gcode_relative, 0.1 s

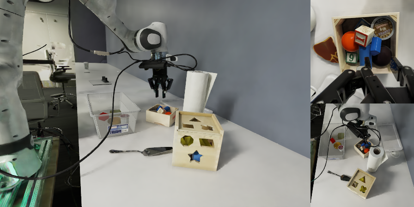R 610 78 132, 5 -6 -100, -56 83 -8, 37. Camera 217 -640 351, 43 85 -31, 90 -44 4

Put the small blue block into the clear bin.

G91 G1 X0.0 Y0.0 Z0.0 A0.0 B0.0 C0.0 S37.2
